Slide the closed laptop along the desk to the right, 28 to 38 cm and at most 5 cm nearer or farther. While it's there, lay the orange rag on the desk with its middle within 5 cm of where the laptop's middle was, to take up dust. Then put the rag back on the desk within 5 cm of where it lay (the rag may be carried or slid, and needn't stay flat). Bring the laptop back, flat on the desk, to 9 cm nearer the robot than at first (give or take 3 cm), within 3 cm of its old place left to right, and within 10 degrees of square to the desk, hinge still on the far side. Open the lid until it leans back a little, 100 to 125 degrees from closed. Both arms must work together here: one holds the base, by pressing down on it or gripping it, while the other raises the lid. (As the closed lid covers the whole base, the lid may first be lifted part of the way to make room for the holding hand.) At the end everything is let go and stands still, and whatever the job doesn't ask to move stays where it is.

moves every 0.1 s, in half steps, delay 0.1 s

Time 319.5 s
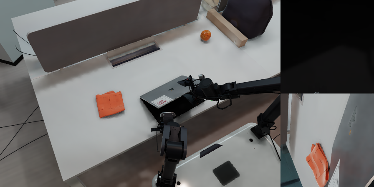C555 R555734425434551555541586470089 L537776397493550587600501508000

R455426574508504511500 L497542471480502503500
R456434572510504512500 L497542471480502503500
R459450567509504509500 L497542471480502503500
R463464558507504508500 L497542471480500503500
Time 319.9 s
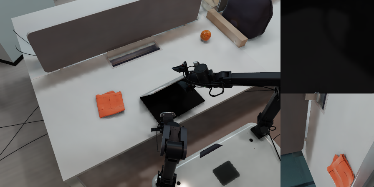C555 R547723438433545559536589473089 L537776397493550587600501508000

R462474557505502507500 L497542471480500503500
R460478560505502507500 L497542471480502503500
R462482557506502505500 L497542471480502503500
R460490556506502505500 L499542470479502502500
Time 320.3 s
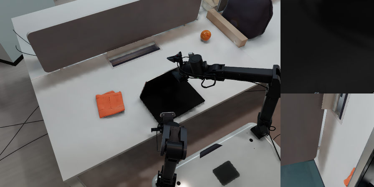C555 R541718448433540562531592475089 L537776397493550587600501508000

R458494559506502505500 L498542470479502502500
R468498544504500505500 L498544470480500503500
R467504542504498505500 L497544471480500503500
R466508543504500505500 L497542471480500503500
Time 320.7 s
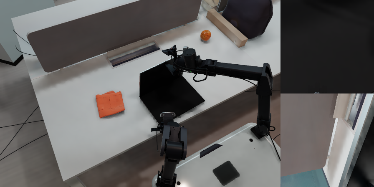C555 R534717459434535566528593477089 L537776397493550587600501508000

R475508532 L497542471479502502500
R478510525 L495542470479502502500
R476512524502498501500 L498544470480502503500
R477512522 L498542470480500503500
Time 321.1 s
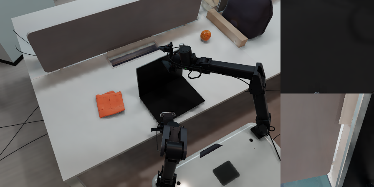C555 R529718467434532568525595479089 L537776397493550586600501508000

R484510514 L497542471480500503500
R486510511499498502500 L495544470480500503500
R486510509 L497542471480502503500
R486510509501498503500 L497542471480502503500
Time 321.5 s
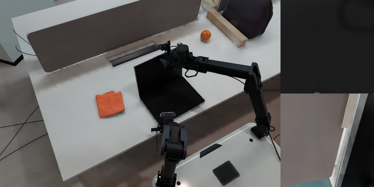C555 R527719470434531569524595480089 L537776397493549587600501508000

R486510509 L498542470479502502500
R486510509 L498542470479502502500
R486512509 L497544471480500503500
R489510503 L497542471480500503500
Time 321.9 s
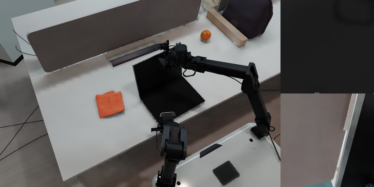C555 R526720473434530569522595480089 L537776397493550586600501508000

R492508498 L497542471480502503500
R494506495 L497544471480502503500
R494506495 L499542470480502503500
R494508495 L498542470480500503500
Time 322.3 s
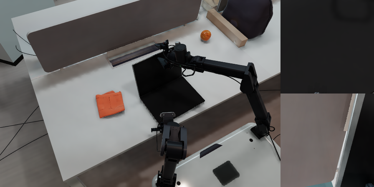C555 R526720474434530569522595480089 L537776397493549587600501508000

R494506495 L497544471479500502500
R496506495 L497542471479500502500
R496506495 L497542471479502502500
R496506495 L497542471480502503500
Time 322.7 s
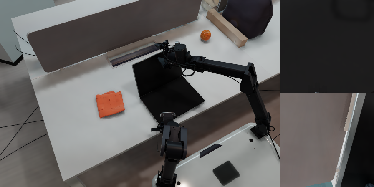C555 R525720474434530569523595481089 L537776397493550586600501508000

R497504496 L498542470480502503500
R499502497 L497542471480500503500
L497542471480500503500
L497542471480502503500
R516500481 L496526478485500503540
R533498467 L498508486490500502540
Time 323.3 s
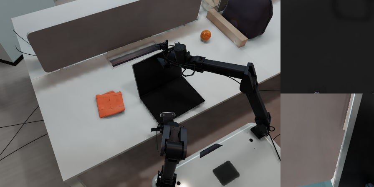C555 R526723473434532568524595480089 L536776397491550586600502510011

R549482458 L502490488496502500540
R559462456505502507500 L507470495502504496540
R558464462505504507500 L504458500508502497540
R561470469503504506500 L506456485504500500528
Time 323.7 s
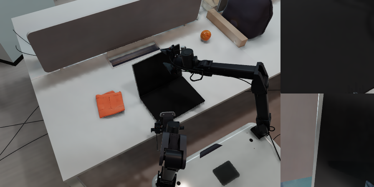C555 R536721464433531567525595480089 L537771396492549587600501508076

R565474470 L509456469500500500512
R562474476 L506462463
R548474482 L501480467
R540480487 L499486472
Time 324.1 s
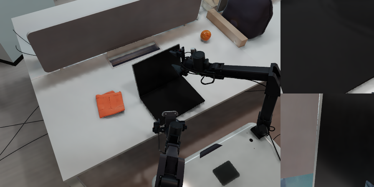C555 R546718458433530567524595481089 L539762390494548587600500507087

R537484490 L499486479
R531484491 L499484484
R526486493 L500486487
R521488495 L498486490
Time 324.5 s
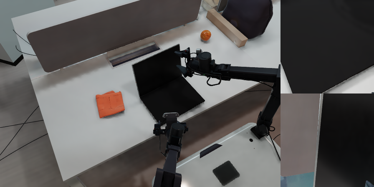C555 R552717456433530568524595481089 L539759387493549587600501507087

R520488497 L499488493
R520488497 L499488493
R518488496 L499488493
R519488494 L499488493
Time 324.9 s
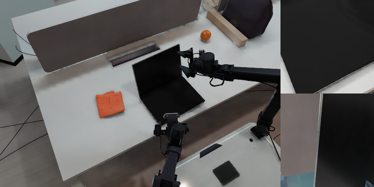C555 R554716455433530568523595481089 L539758385493550587600501507087

R515490497 L499490497
R509492500 L498494499
R504496500 L497496501
R504496500 L497496501
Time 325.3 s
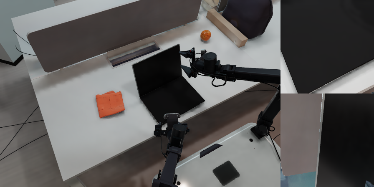C555 R556715454433530568523595481089 L539757384493550586600501507087

R504494500 L497496501
R504494500 L497496501
R504496500 L497496501
hold
hold
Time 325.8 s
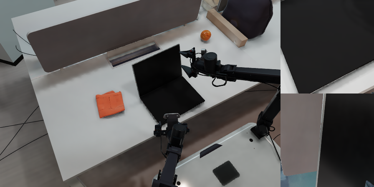C555 R556715454433529568523596481089 L539757384493549587600501508087

hold
hold
hold
hold
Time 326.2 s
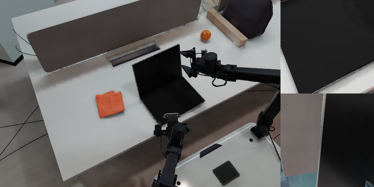C555 R556715454433529568522596481089 L539757384493549587600501508087

hold
hold
hold
hold
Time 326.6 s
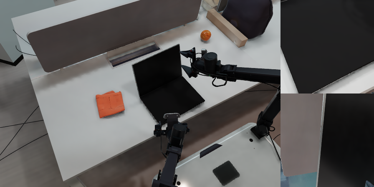C555 R556715454433529568522596481089 L539756384493549587600501508087

hold
hold
hold
hold
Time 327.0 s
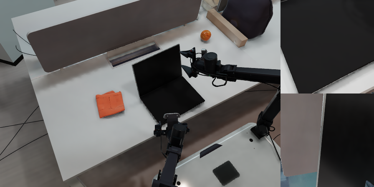C555 R556715454433529568522596481089 L539756384493549587600501508087

done
